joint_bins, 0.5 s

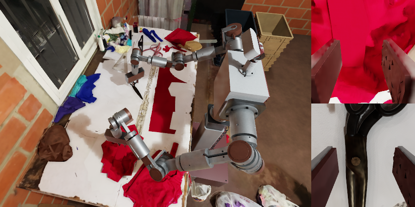R joints 158 -99 -89 -33 -14 95 52, 676 -246 69, 14 -15 -98, -73 -68 0, 42. L joints -139 -83 130 -78 -36 112 51, 600 325 139, 0 0 -100, -100 3 0, 30. Camera 321 656 1183, 10 -54 -83, -98 -19 0

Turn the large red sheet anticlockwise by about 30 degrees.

84 144 146 26 129 196 155 129 128 128 128 128 128 128 128 92
